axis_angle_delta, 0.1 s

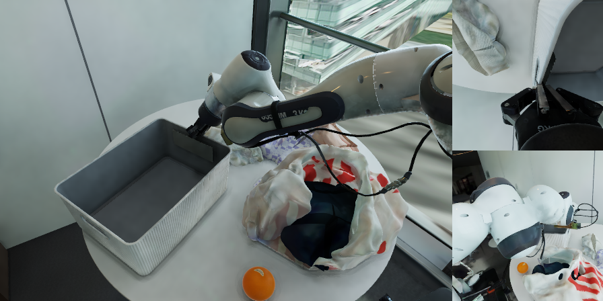R 792 182 153, 43 35 -83, -57 82 5, 4. Camera 77 340 706, 72 -27 -64, -35 -94 0

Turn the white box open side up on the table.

position: -0.2 0.0 -0.1; rotation: -0.92 -0.37 0.10 0.5; gripper: 4.4
